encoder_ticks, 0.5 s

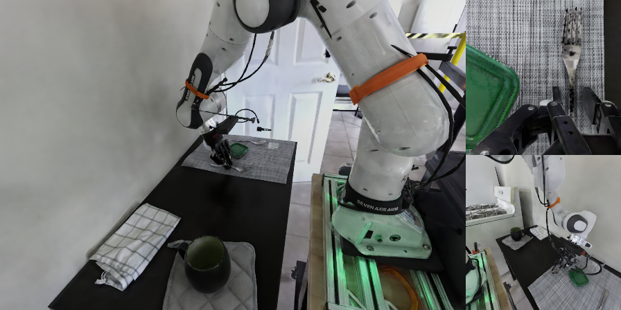R joints -5 38 -18 -112 4 126 -24, 451 -220 20, -41 1 -91, 2 100 0, 26. Camera 176 502 556, 28 -80 -54, -95 -30 -4
1992,2475,1843,771,2096,3481,1776,26

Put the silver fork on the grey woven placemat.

2003,2400,1828,776,2075,3401,1783,53
